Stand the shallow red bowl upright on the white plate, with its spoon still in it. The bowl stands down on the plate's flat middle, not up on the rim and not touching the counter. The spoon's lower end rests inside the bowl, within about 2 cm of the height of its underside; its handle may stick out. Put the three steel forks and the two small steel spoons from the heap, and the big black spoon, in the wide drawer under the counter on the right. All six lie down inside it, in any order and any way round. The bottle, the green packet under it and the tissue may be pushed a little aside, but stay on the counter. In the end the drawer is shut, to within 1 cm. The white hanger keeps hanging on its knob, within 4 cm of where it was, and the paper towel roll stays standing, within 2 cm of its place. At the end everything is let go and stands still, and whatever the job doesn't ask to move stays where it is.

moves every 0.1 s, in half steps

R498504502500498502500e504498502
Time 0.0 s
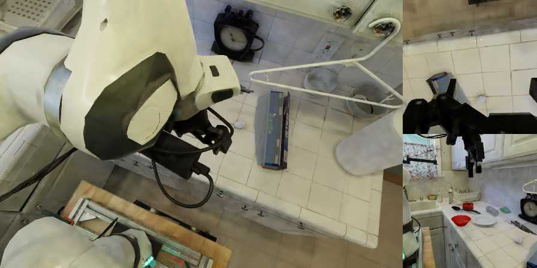C568 R499617290517598491415519549088e422543195

R493518505501496510500e513494508
R487536511500492520500e528486515
R478560520502486534500e549476528
R470582529503480547500e570466542
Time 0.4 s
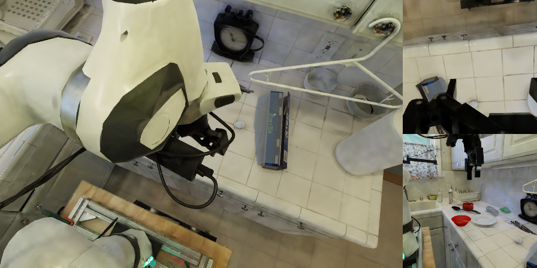C568 R496621291508599492412511546088e425541196

R466602536504478557500e588460560
R461616538505476563500e602456578
R457628537506478567500e610458595
R458636533508482569500e614462614
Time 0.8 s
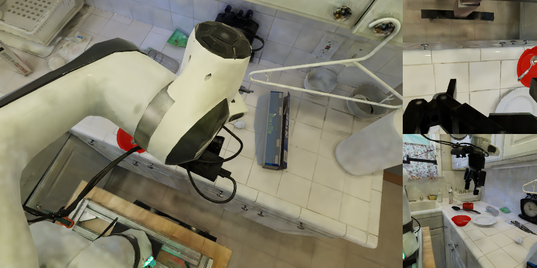C568 R489638294478597495409481536088e438537204

R463642528510486568500e614470630
R472646519513492562500e610478644
R483650508514498556500e601490657
R499654492513504546500e591502668
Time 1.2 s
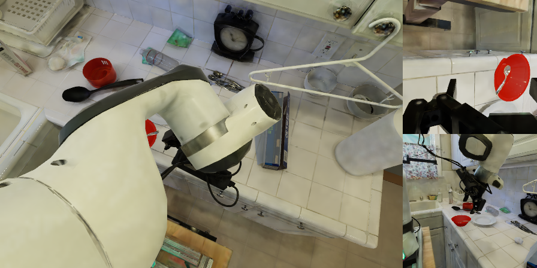C568 R482658296447585500419449531088e452534221

R519656476510510533500e578514676
R541656458508514519500e562526680
R561652439507516507500e550536681
R584642419505516493500e532546677
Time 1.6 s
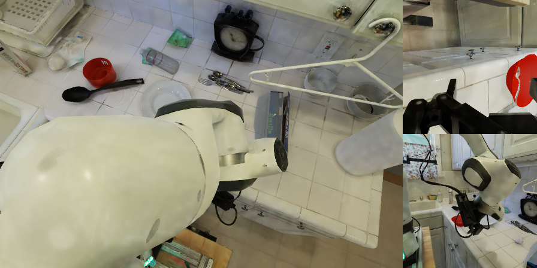C568 R486679289437577511429438534088e461536243

R606626402501514478500e510554674
R625606390496510463500e493560668
R639582381493506455500e478566658
R649554376490502448500e467570649
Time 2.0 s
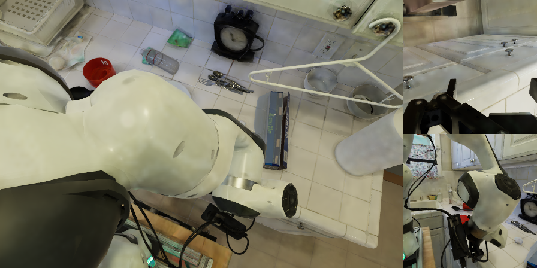C568 R502694274450585517424448540088e462542263

R653528379488496444500e458572638
R652502385486492444500e453572625
R645482398484488444500e449570611
R631468412484488448500e451566595
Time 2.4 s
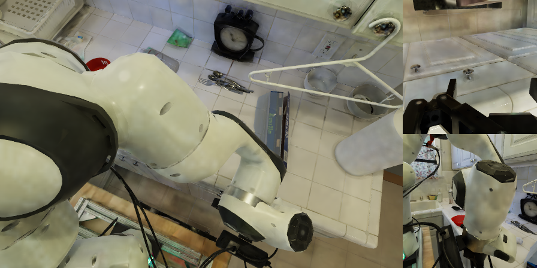C568 R522694258474596514413471541088e457550277

R613462430485488454500e452560581
R591464448486488464500e460552566
R565472463489490475500e470540549
R543482477492492483500e482530534
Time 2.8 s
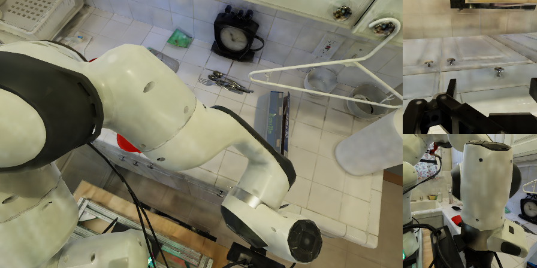C568 R533690250489599508408487538088e453555284

R528488487495496489500
R519492494497496492500
R516494498499498494500
R514494498
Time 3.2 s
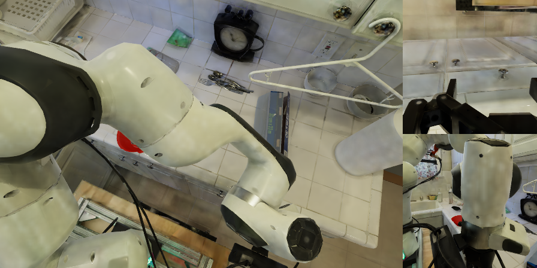C568 R535689250491599506408489537088e452557286

R514494498
R512496497
R510498499
R506498501
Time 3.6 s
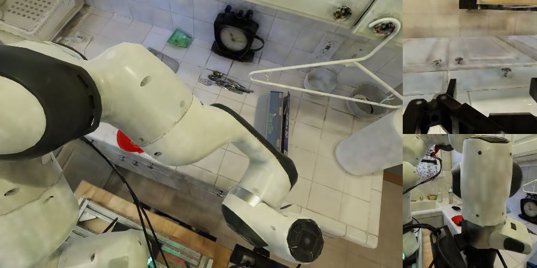C568 R536689249493600506407491537088e451557287

hold
hold
hold
hold
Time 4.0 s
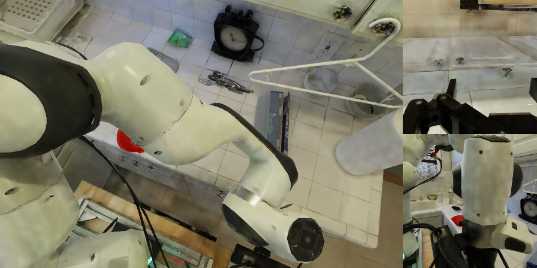C568 R537689249493600506407492537088e452558287

R547518493500500498470
R594536485500500496471
R638554476501500494473
R661564468501502494484
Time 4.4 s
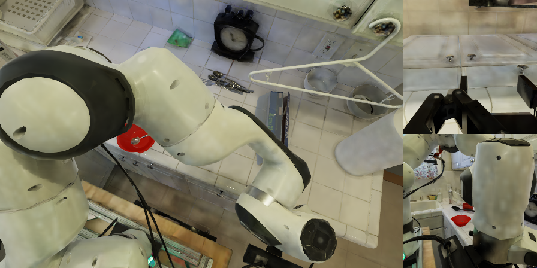C568 R548692248497600506407495537061e462562288

R669570465501502494495
R671572467501500494500
R664580473503498494500
R658586478505498494500
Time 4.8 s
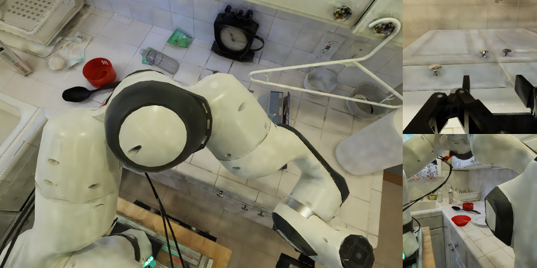C568 R573701243502600507407499538059e483573286

R637602482513498493500
R621614484521498490500
R598624485531498490500
R584626486538498488500
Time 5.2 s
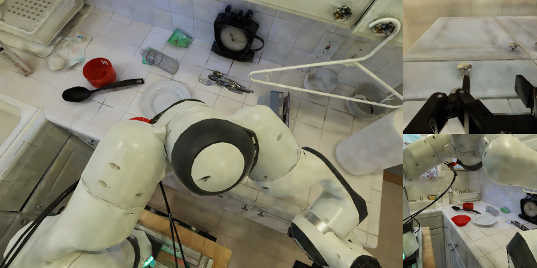C568 R588716240508598517407501537059e499586281

R573616496538498488500
R565606510533498490500
R556588525525498493500
R546572538517498494500
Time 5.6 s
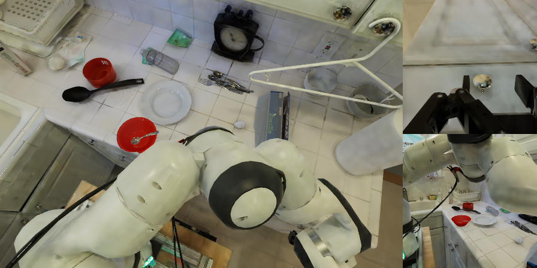C568 R595732239513594532407500538059e510597272

R535556542511498495500
R529546542508498497500
R526536533506498499500
R526528523
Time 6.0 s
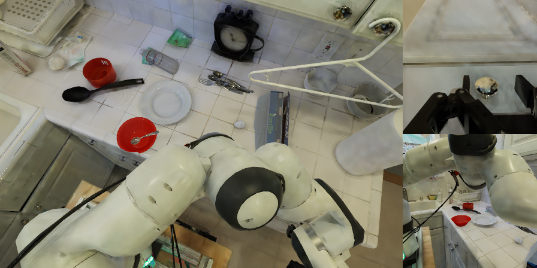C568 R597740244513593535407499536059e512603271

R524520515
R523514511
R519508506
R518504504
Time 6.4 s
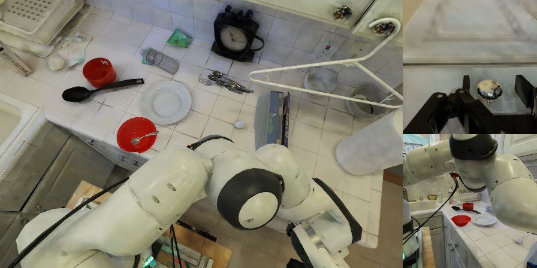C568 R598742245513593535406499535059e513605271

R518500504504504498500
R518498504504504498500
R517498506
R514498504
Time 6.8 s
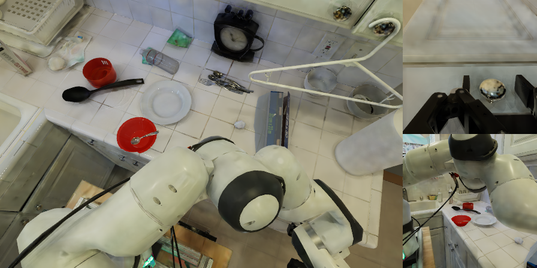C568 R599742246513592536407500536059e513606270

R510498503
R504498500
R502498502
hold
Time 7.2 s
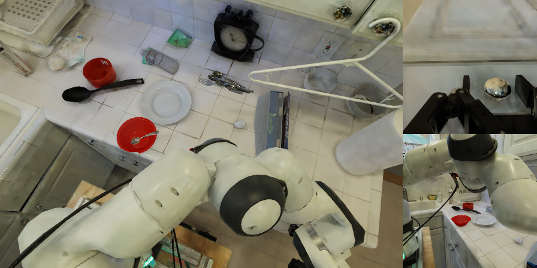C568 R600742246514592537407500537059e514606269

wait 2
R496498500
R496498500
R496498500
R496498500
R496498500
R496498500
R496498500
R496498500
R496498500
R496498500
R496498500
R496498498
R496498498
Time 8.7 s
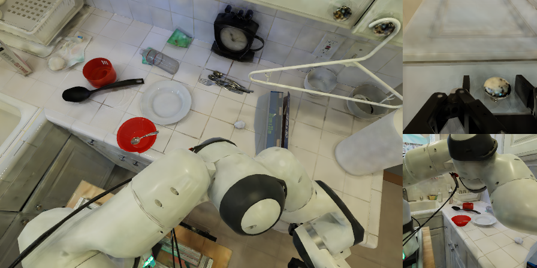C568 R600742246514592536407500537059e514606269

R498498498500500500460
R498498500500500500460
R500498500500500500460
R500498500500500500460
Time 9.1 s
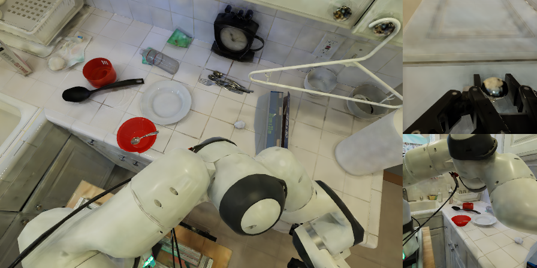C568 R599742246514592536407499537034e514605270

R502498500500500498466
R504498498500500498468
R504498498500500498468
R504498498500500498468
R504498498
R504498498
R504498498
R504498498
R493498471490500503490
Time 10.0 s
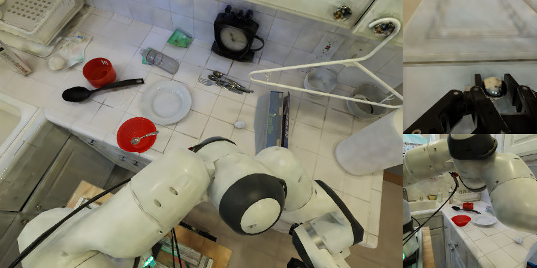C568 R599742246513592536407499537032e513605270

R481500441481500506490
R479500435479500506490
R470500412475500509490
R464500397471500511490
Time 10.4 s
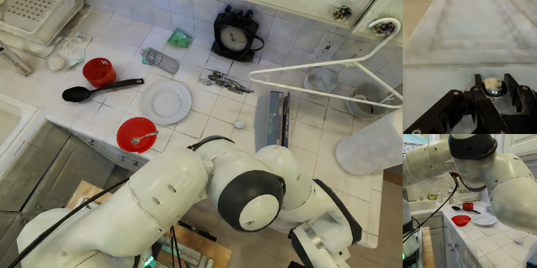C568 R597742240512595530407500537032e513605271

R467500406473500511490
R463500399475500511490
R462500395477500511490
R465500403479500510490
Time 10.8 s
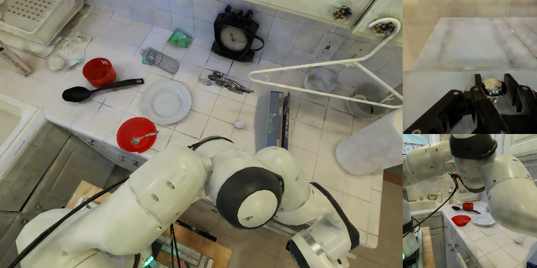C568 R593742229508598521407500537032e513606271

R464500397479500510490
R464500397479500510490
R465500401479500508490
R473500422483500506490
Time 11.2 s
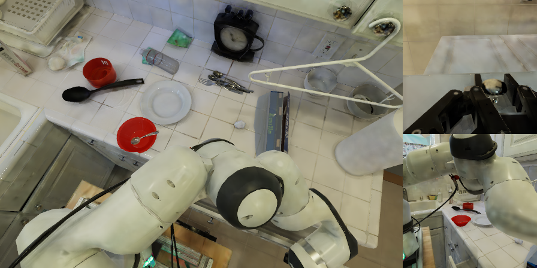C568 R588742218505599513407500538032e513607271

R476500431485498506490
R479500437487498505490
R481500441487498505490
R482500446487498505490
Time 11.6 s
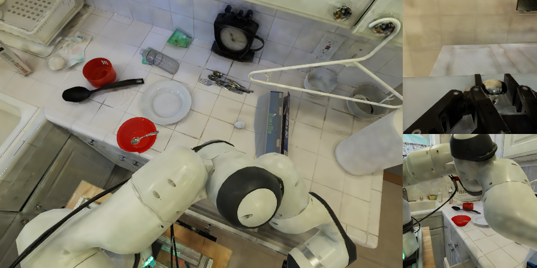C568 R586742212504599510408500538032e513607271

R482500448487498505490
R484500450489496505490
R484500450489496505490
R484500450489496505490
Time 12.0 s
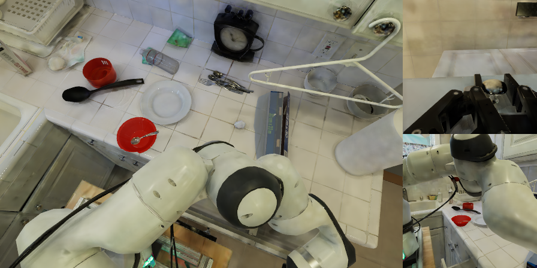C568 R585742209503600507408500539032e513608271

R484500450489496505490
R485500456491496505490
R488500460491496505490
R490500465494496503490
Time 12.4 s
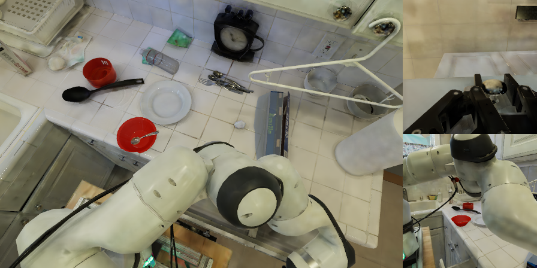C568 R584742208503600506408500539032e513608271

R490500465494496503490
R490500465494496503490
R490500465494496503490
R490500465494496503490
R490500465494496503490
R490500465494496503490
R490500465494496503518
R490500465494496503518
R490500465494496503518
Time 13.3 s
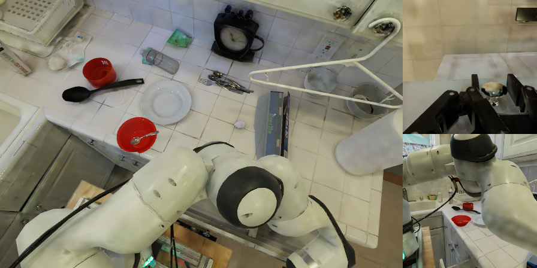C568 R584741206503600505408500539045e513608271

R491502473494496503511
R485468494483496508500
R479432510472496515500
R471388527464498516500
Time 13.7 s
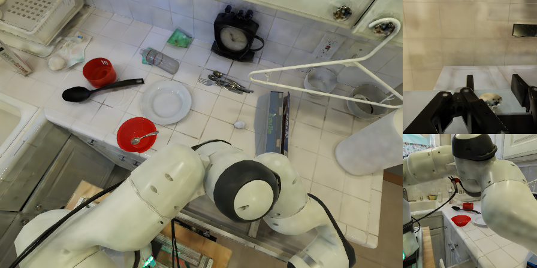C568 R582735201498600495406500535051e510607274

R465362542462502514500
R452352565469506510500
R439350577477508507500
R428366604492510501500
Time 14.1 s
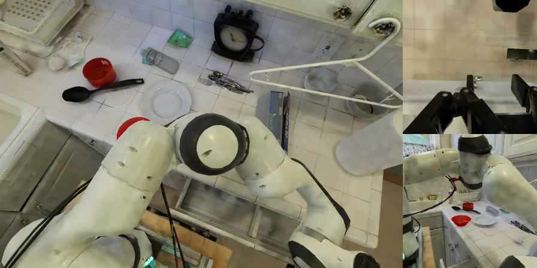C568 R578714208494597475406503533051e496601289

R421384628505510494500
R414400649515508490500
R411410663521508488500
R410414669526508487500
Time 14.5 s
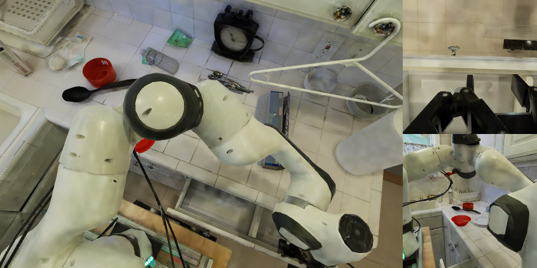C568 R570697227500597477406508533051e475589299

R410418671526506487500
R410420671526506487500
R408424671526506485500
R402434668522508486500
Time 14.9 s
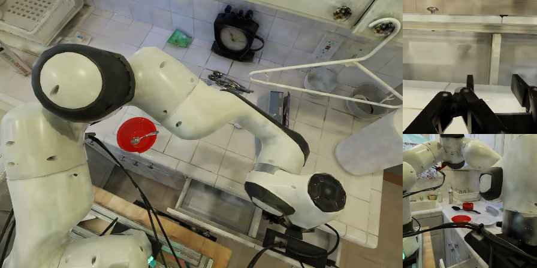C568 R559684252508599486406513533051e450577301

R396442665520508486500
R389456658514508485500
R386466654510508485500
R378478647504508484500
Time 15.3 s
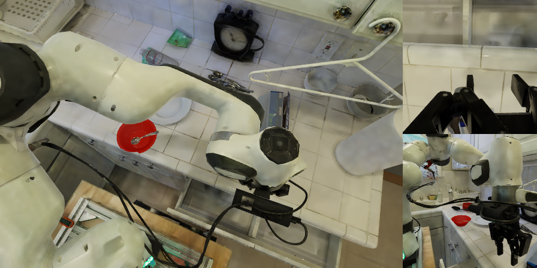C568 R543677277515599492407517534051e423573295

R377486641500508484500
R378490633496510481500
R381490625492510481500
R383488621490510479500
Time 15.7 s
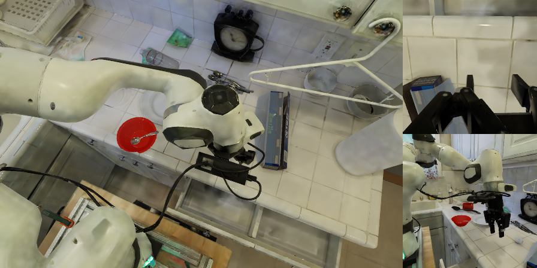C568 R523676299521597491409523535051e399576285

R383490621490510481500
R381494623490510483500
R380496629490510483500
R375500624490510483500
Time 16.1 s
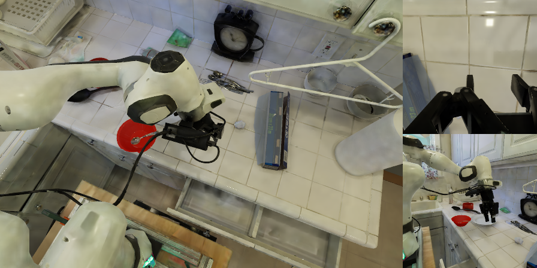C568 R504674319529595488412531535051e383583273

R368502618488512481500
R354504596488512479500
R344504579489512477500
R331506547489510475500
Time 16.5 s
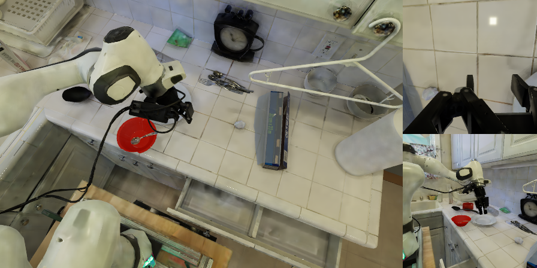C568 R485674332535592484415539535051e374590264

R326508524487510472500
R323510500489510471500
R322510486489512471500
R327516484491512471490
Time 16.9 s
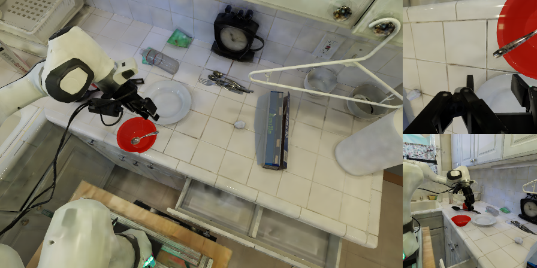C568 R453675334546586478421551534049e365598246

R332520487491510473490
R346532504493510477492e490526467
R359542520494510483500e498516500
R386546531495510489500
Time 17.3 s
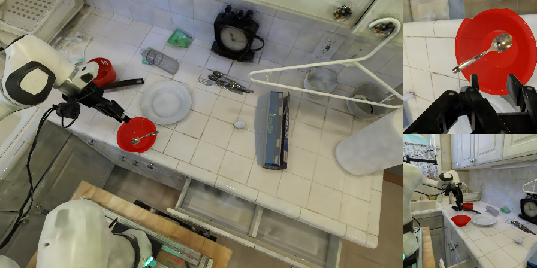C568 R430679334554580476427560534040e363602237

R406546533497510494500
R434536529496508496500
R455528523496508498500
R474520515496508498500e506494535
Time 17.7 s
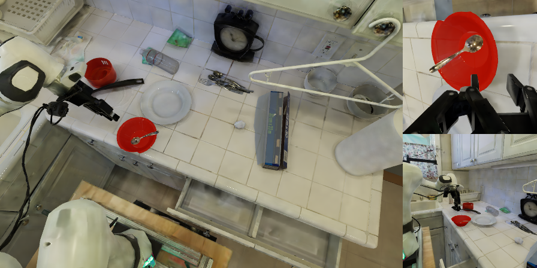C568 R420683338555580476428560534040e363604239

R485514506496508498500e505492529
R488510501496508498500
R486508498496508500500
R484508498498508500500
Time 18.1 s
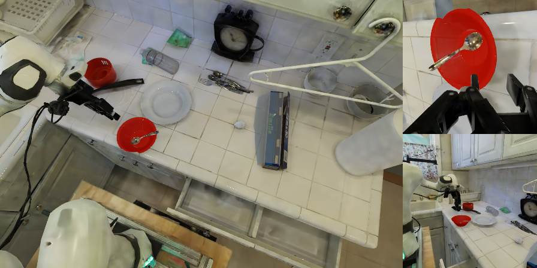C568 R421684339556579475429562534040e363604241

R482508498498508502500
R484506496498506502500
R488504497
R492500497
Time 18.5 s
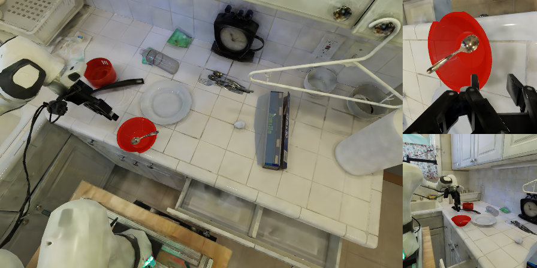C568 R419685339556578473430562535040e364604242

R494500497
hold
hold
hold
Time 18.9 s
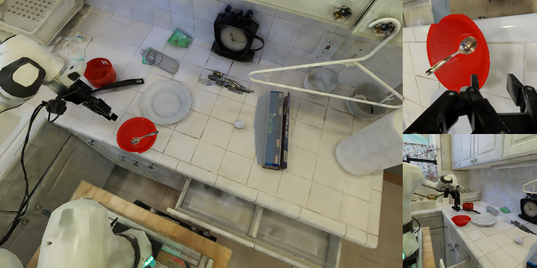C568 R418685339555579472429561536040e364602243

hold
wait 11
R513514489
R522530480
R520530482
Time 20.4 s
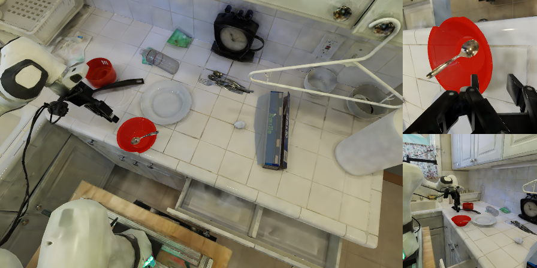C568 R420686337555578471430562536040e364602242

R520536484
R518536488
R517536492e499504492
R513528495e499502494
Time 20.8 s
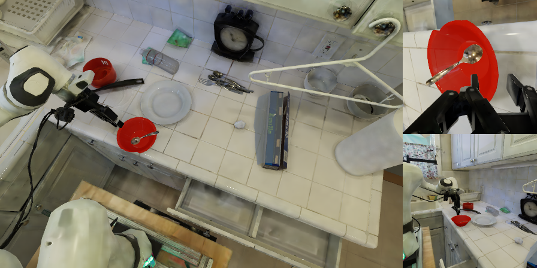C568 R423691335556577471431563535040e363603242

R510524497
R506522499
R504522498
R504524498
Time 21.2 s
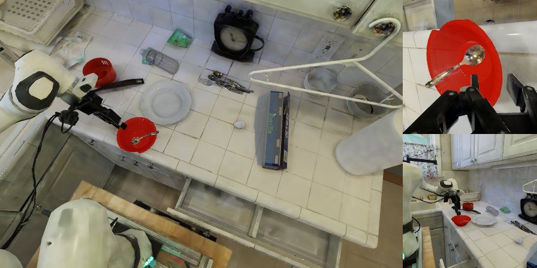C568 R425693334557577471431564535040e363604241

R504524498
R506524499
R504520500e502494502
R502514504e502494502
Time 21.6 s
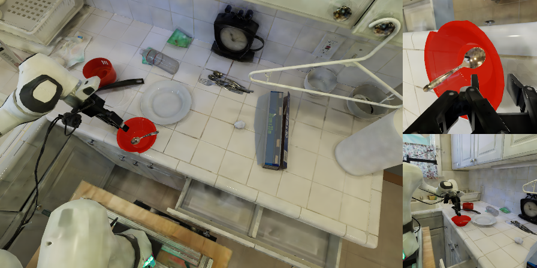C568 R427695333557577471431564535040e363604241

R498510504
R496508504
R494506503
R494506503
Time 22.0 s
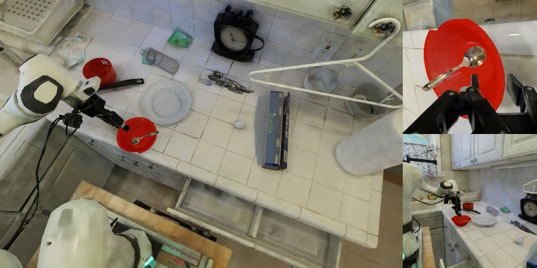C568 R427695333557577472431564535040e363604241

R494506503
R494506501
R496504500
hold
